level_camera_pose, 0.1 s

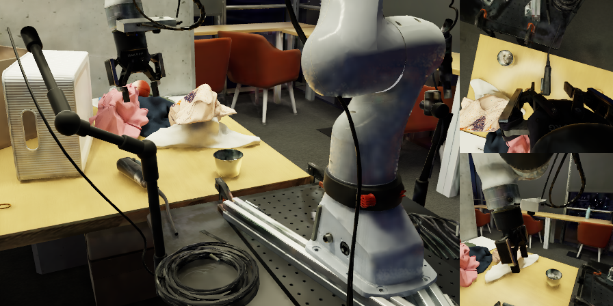R -216 293 1078, 16 97 -20, -78 0 -63, 75. Camera 515, 0 38 93, 100 0 0
R446573520516597480422500437075

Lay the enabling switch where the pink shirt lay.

R446573519516597480422500437075
